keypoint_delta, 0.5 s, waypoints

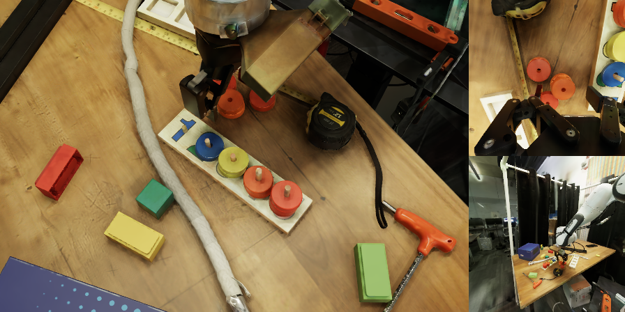R -8 521 354, 1 100 0, -63 1 -78, 66. Camera 546, 0 89 45, 100 0 0

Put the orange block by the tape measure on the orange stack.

R503500498502501504497500496
